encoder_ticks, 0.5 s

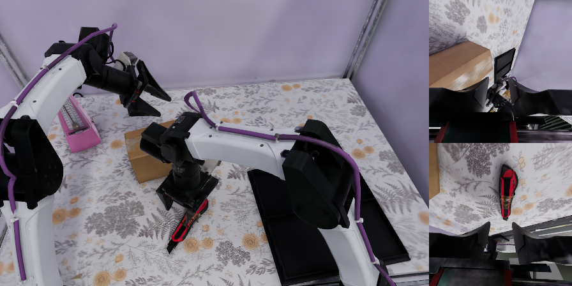R joints 53 123 103 -68 0 90, 222 57 78, 2 4 -100, -60 -80 -4, 56. L joints -10 128 123 -58 46 -36, 458 92 207, 20 -76 -62, 14 -60 79, 48. Camera -105 -3 718, 63 -5 -77, -9 -100 -1
2656,3447,3217,1276,2043,3074,56,1932,3499,3450,1390,2570,1643,48

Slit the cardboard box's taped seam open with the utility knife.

2652,3448,3209,1264,2044,3081,56,1976,3615,3579,1207,2597,1735,48
